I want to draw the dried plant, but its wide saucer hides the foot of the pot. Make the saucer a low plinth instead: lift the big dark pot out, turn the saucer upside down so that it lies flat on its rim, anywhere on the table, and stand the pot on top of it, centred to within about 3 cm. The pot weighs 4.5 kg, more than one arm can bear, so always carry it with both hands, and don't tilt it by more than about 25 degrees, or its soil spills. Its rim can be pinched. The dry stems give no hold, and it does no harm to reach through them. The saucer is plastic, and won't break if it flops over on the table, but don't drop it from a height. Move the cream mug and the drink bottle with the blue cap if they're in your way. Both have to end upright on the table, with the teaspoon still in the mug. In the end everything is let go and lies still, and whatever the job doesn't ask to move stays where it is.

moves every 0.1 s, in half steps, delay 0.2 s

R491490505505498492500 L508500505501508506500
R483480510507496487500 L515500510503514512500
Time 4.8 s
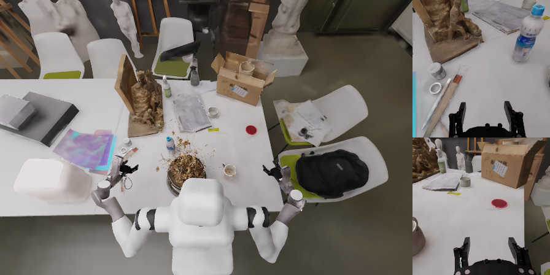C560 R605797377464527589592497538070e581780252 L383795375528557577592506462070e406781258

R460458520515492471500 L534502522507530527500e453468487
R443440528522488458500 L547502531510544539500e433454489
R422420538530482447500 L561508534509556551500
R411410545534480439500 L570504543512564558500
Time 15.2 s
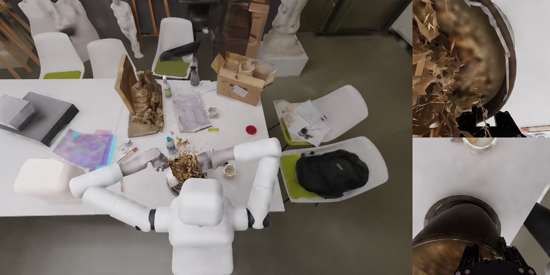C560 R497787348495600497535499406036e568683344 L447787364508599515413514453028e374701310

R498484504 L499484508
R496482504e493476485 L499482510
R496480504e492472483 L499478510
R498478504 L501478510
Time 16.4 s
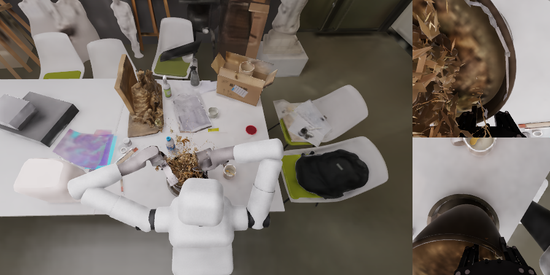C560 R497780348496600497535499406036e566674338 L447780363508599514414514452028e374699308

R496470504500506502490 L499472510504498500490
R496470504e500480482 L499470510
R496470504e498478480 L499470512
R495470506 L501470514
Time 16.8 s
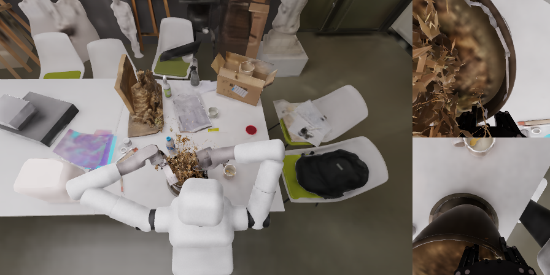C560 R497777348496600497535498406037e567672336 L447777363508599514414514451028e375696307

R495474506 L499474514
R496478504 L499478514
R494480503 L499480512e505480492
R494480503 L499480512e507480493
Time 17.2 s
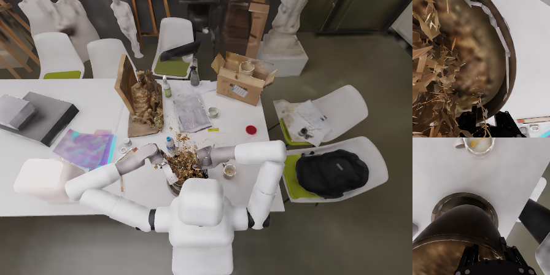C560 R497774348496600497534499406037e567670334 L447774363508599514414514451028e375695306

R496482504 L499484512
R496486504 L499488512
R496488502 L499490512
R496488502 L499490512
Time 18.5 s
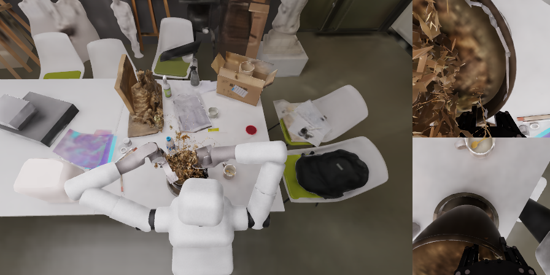C560 R498773349496600497533499406037e567669333 L447773365507599515414514451028e377692308

R503486526500504504490 L528490541
R507486529500504504490 L531490547
R509486529500504504490 L533490550502504496490
R509486527498504504490 L533490552502504496490
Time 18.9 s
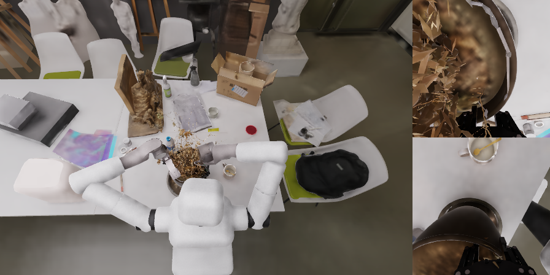C560 R502773355497600498531499405037e568670333 L452773372507599514413513452028e382689315

R509486527498504504490 L533488552504504496490
R510488525498504504490 L533488552504504496490
R510488523497504506490 L535488550504504496490e537482530
R510488521498504504490 L535488550e539482530
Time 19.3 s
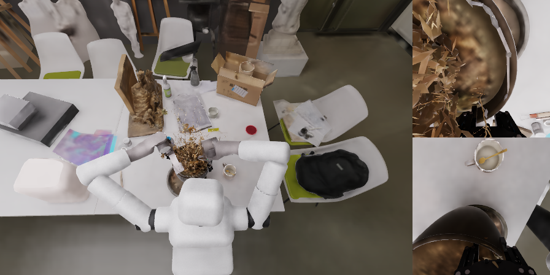C560 R505773361497600499529499404037e570670333 L456773379508599513412513454028e388687321

R508488521498504504490 L535488552
R508488523498504504490e519514506 L533488554504502496490
R508488521496504504490e523516508 L535486554504504496490
R508480523491504505467e525520509 L543480555505506494490e541494530
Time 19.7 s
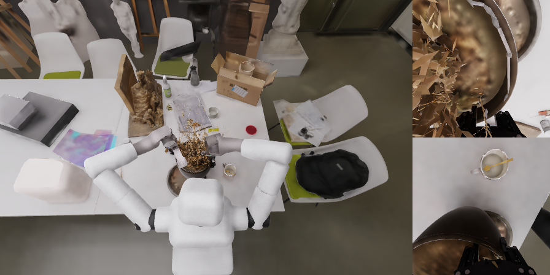C560 R509774368498600501526502403034e572671334 L460774387507599513412513455029e395685327

R511480529495506506467e524514504 L548478557506506497490
R513482525495506506469 L549478551505504494490
R512486521495504506470e518512504 L545482547502506496490
R516480522493506505471e524514502 L547478547505506494490
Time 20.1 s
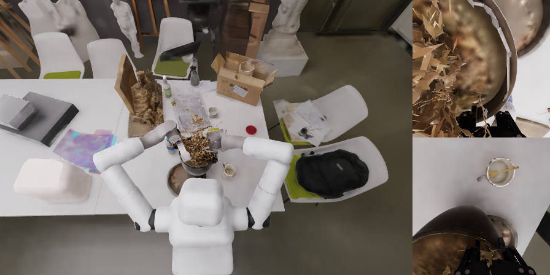C560 R513774374497600501525501403031e575674335 L465775396507599513411512457029e402685333

R517482526495506506472 L551474549507506493490
R511492525498504504473 L545478547505506494490
R514492522496504504473 L548480545503506494490
R512492521496504502490 L547480547503504494490e548500521
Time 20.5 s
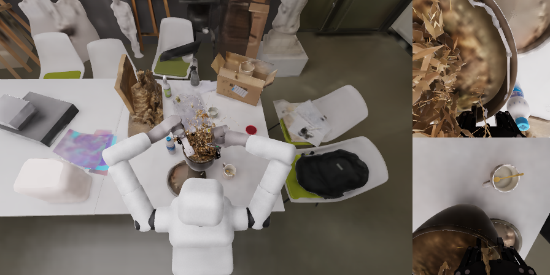C560 R517772380496600500522500402028e577676336 L470775404507599513410512459029e410687339

R512492523 L547480549505504494490e550500519
R510492523498504502490e509514507 L545480549505504494490
R508492519e511516507 L545480549503504494490
R506496517496504504490 L543482547503504494490
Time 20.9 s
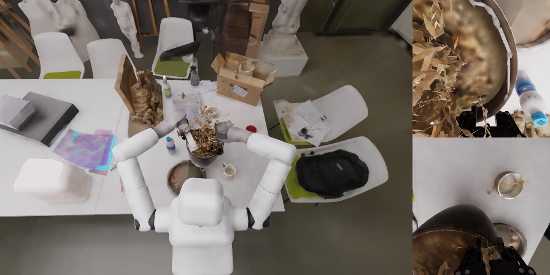C560 R523772388497600500519500402028e578678337 L476775413507599513408512462029e420689344

R506496519 L543484549505504492490
R506500519 L545486549505504492490
R506504517496502504490 L547490549505504494490
R507510513496502504490 L546494545503502494490
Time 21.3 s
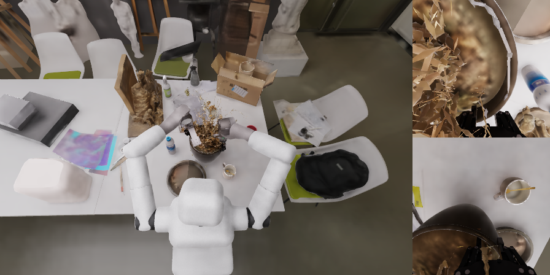C560 R526773393496600500517501401028e579681339 L481776420508599513408512464029e428694348

R505514513 L544498543503502492490
R501516508496502504490 L540500538503502492490
R495518506 L537500534505502492490
R492518501 L533502528505500492490
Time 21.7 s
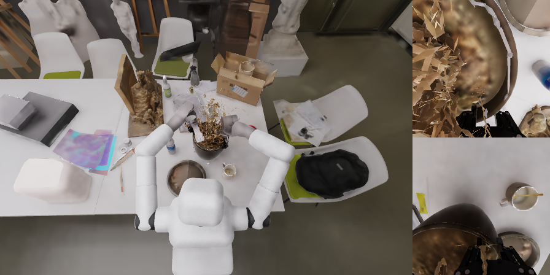C560 R530778399496600500514501401026e579684341 L486780428507599512407511466029e438702351

R488518497 L530502521503500492490
R485520490 L527504515503500492490
R481520486 L523504510503500492490
R482508484 L523494508503500492490
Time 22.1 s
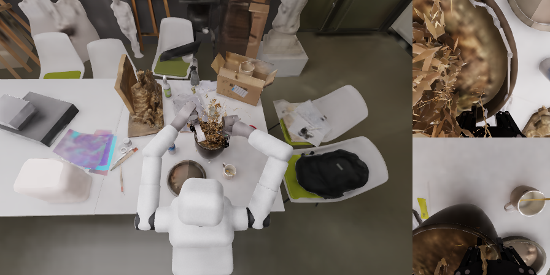C560 R531782401496600500513501401026e578686343 L487785430507599512406511466029e442707352

R482506484 L523490508505500492490
R482508484 L523492508505500492490
R482512482494498503490 L523494506503500492490
R484516480494498501490 L524496504503500492490
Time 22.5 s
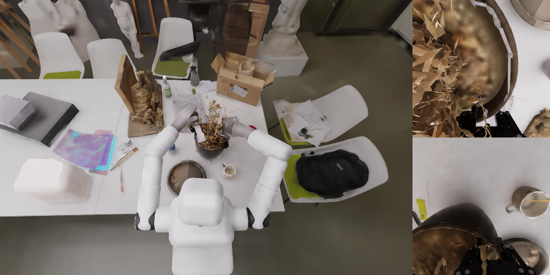C560 R531784402496600501513502401026e578688343 L487787431507599513406511466029e442708353

R486520478494498501490 L524498502503500492490
R490522475494498501490 L524500500501500492490
R493524473492498501490 L526500499501500492490
R495528473492498501490 L528502499501500494490
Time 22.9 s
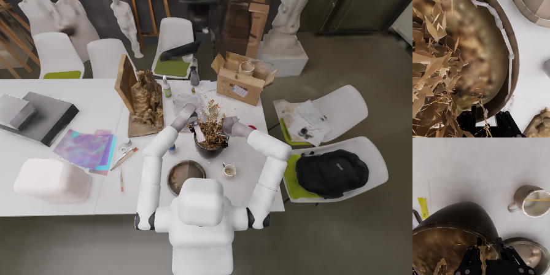C560 R530784403495600502513503401026e578688344 L486788432508599514407512466030e442709353

R495528471490498501490 L528502499501502494490
R495532467490498501490e505516507 L526500497499502494490
R493528467490498501490 L525498494499502494490
R484532462488500503490e503518508 L521498494
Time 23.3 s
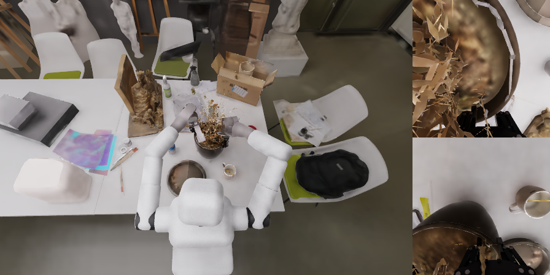C560 R531784404495600504514504401026e579688344 L487789432509599515407513465030e442709353

R486528464488500501490 L521498494
R490528463488498501490 L521498494
R486530458488498501490e497512508 L519498494
R488528463488498501490 L519498494
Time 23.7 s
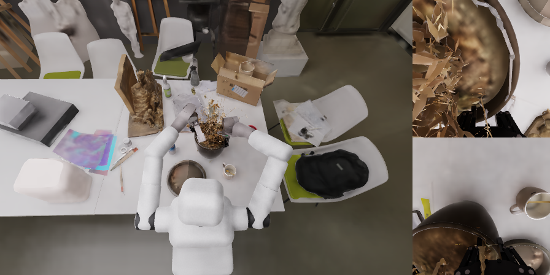C560 R531784404495600504513504401026e579689344 L487789432509599515407513465030e443709353

R488528463488498503490 L519498494
R488528463488498503490 L519498494
R488528463488498501490 L519498492
R488528463488498501490 L519498494
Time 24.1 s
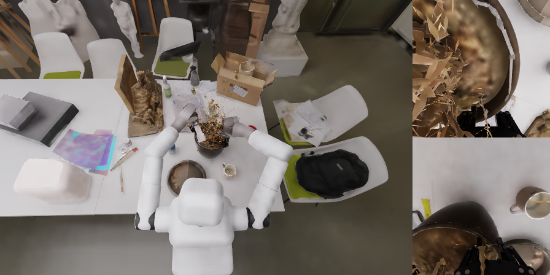C560 R531784404495600504513505401027e580689343 L487789432509599515407513465030e443709353

R488528463488498501490 L519498494
R488528463488498501490 L519498494
R500500500500500500490 L519498494
L519498492
R500500496 L519498492
R500500496 L519498492
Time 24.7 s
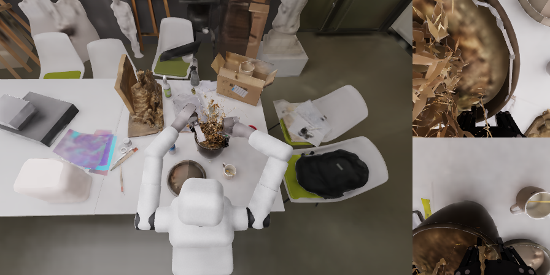C560 R531784404495600504513505401027e580689343 L487789432509599515407514465030e443709353

R498502496 L519498494
R498502496498494500540 L519498494500512498537
R498502496500490500540 L519498494500520498537
R501502494500486498534 L515502487500526502531
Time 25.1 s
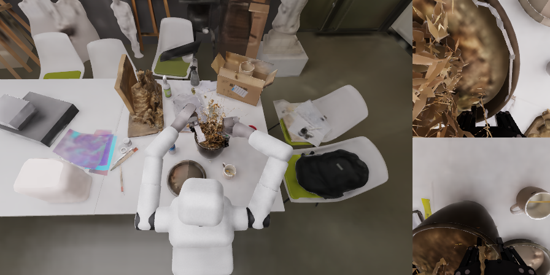C560 R531784404495600504515505401042e580689343 L488787434511598516407516468045e443709353

R501502494498486498514 L508512483497528506512
R501502494498486498500 L506514482497528508500
R501502494498486498500 L506514484499526508500
R501502492498490498500 L506504482498518504500
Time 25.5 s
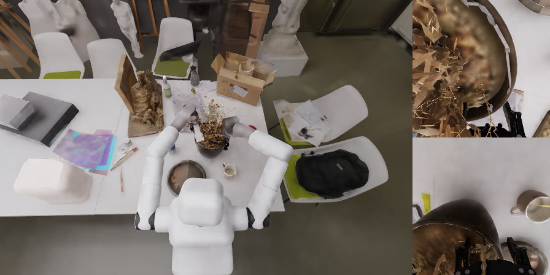C560 R531784404495600505525506403066e579688343 L489786434512598516403515483066e444710353

R501502494 L506492482494508501500e502510502
R501502494 L504470480488502495500e496506502
R501502494 L511454475485500486500
R499502494e492492499 L491446451475496473500
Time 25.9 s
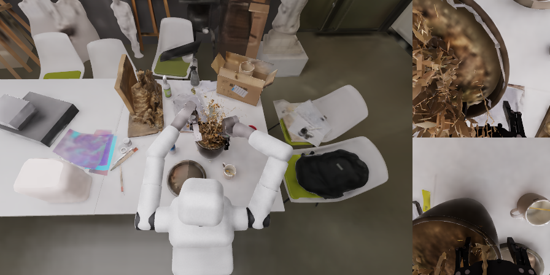C560 R531784404495600505527506404066e579688343 L490782433514598513403516484066e442709353

R499502494e492492499 L477444425464494458500
L460454399459492446478
L460464377456494435478
L467488368469504445486
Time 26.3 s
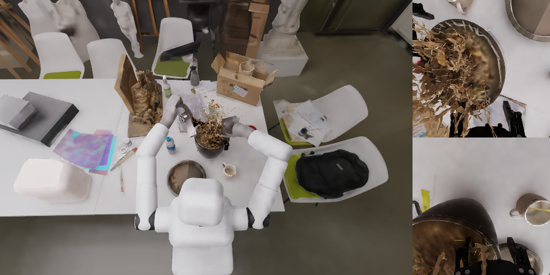C560 R531784404496600504528505404066e579687343 L486769421544590495414540469059e425708350

L479510369484512456500
L503532372502524476500
L512552383517530494500
L530562382527538509500
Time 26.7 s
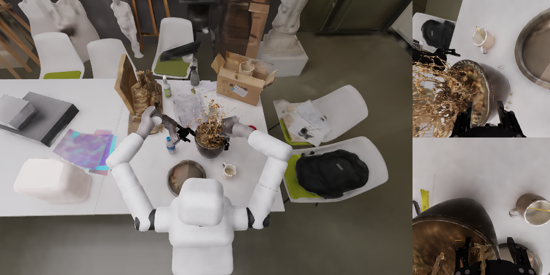C560 R531784403496600504528505404066e578687343 L480770398569571486429562468045e397712340

L534572387534540520500
L540576381538546526500e481536486
L539586375539548532500e492540497
L541590370539548536500
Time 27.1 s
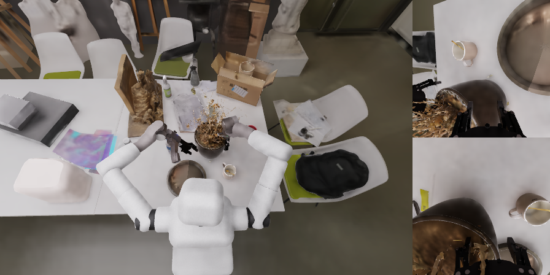C560 R531784403496600504528505404066e578687343 L484783383555583492417555498045e390715335

L540592365536548540500
L536594363534550544500
L532596363534550546500
L527588370530546543500e608528563
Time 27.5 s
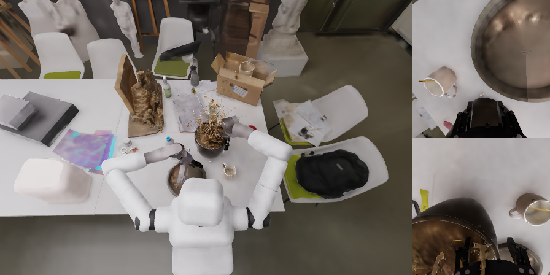C560 R531784403496600504528505404066e578687343 L492803361525596511410519539045e399720341

L525582376524544541500e630528562
L518560405515534528500
L509540431508526519500
L498520462503514512500e551488513
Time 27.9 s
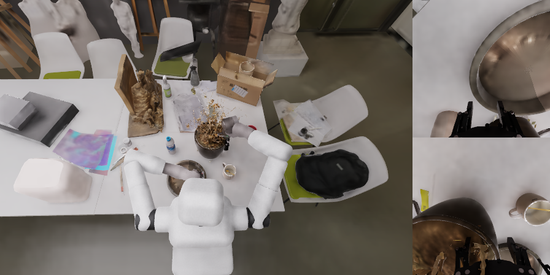C560 R531784403496600504528505404066e578687343 L496815345508597524418492557045e414723350

L497508474499510506500e527482507
L493502489502508504500
L496504483500508504500
L496504481498508504500
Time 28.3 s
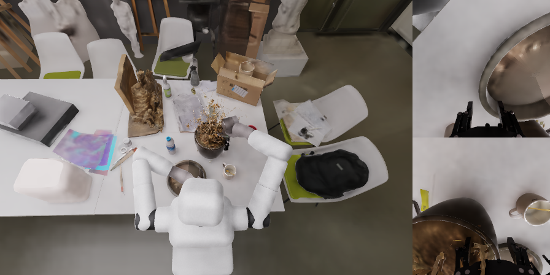C560 R531784403496600504528505404066e578687343 L497817342505596526420488559045e422722352

L496504483498508504500
L495502487
L497502492
L498502496
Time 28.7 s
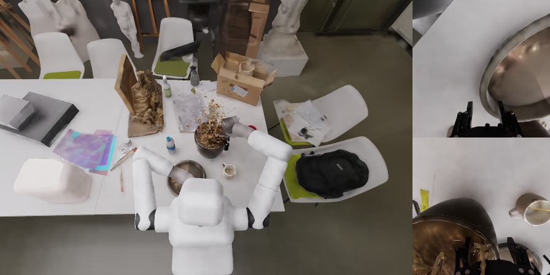C560 R531784403496600504528505404066e578687343 L496818341504597525422488561045e423722352

hold
hold
hold
hold
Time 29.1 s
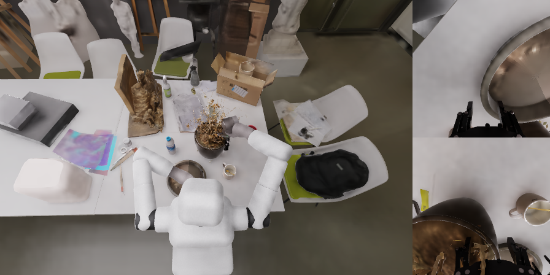C560 R531784403496600504528505404066e578687343 L496818340504597525422487562045e423722352

L494510497502498500500
L486520497
L487532493502498500500e518484504
L490540495e530482505
L492532501
L496524504
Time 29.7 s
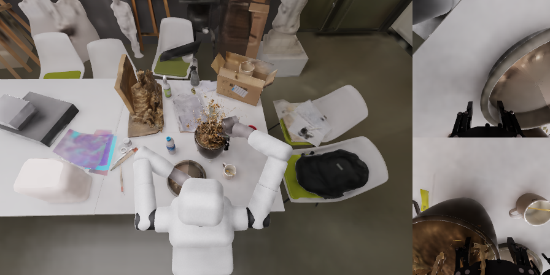C560 R531784403496600504528505404066e578687343 L494824339504596527422487561045e425722353

L500514500500498500460e514494501
L502506500500498500460e512490501
L502500504502500500469
L502498502500500498489
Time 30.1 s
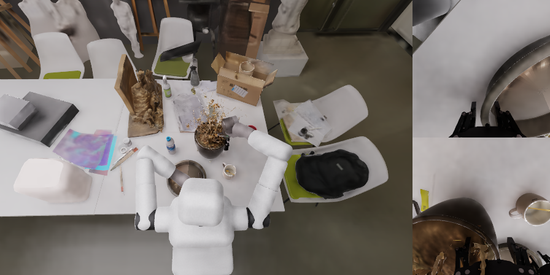C560 R531784403496600504528505404066e578687343 L494827339503596527422486560012e427721353

L502498502500500498489
L502500502500500500489
L502488500496500496490
L502474500495500491490
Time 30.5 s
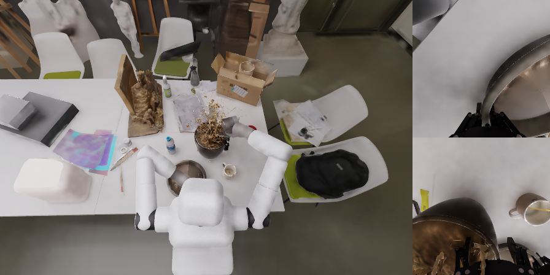C560 R531784403496600504528505404066e578687343 L494827339503596527422486560012e426720353

L502446502489498485490
L502426500484500478490e418444476
L501408508481498472490e394442457
L499400512479498470490
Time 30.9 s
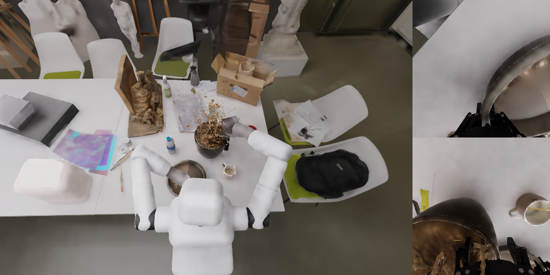C560 R531784403496600504528505404066e578687343 L494818339513597519421499561012e416715349

L500394520479496466490
L500394524478496464490
L501400528478494464491e407510428
L503406534478490464491e426524436
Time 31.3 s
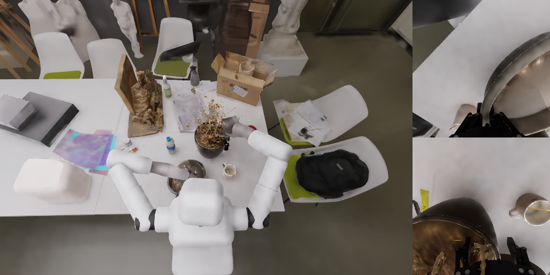C560 R531784403496600504528505404066e578687343 L493796341538593500424531557009e393708336

L507414535476488463492
L507422533476488463493
L509432531478488462493
L511440529478486462494
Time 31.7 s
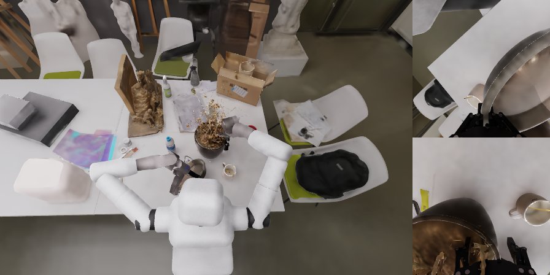C560 R531784403496600504528505404066e578687343 L494779347561578488432559544007e382712326

L509448527478486462495
L510452523476486459496e479546472
L506460521478484456496e477552468
L504464517477484451496
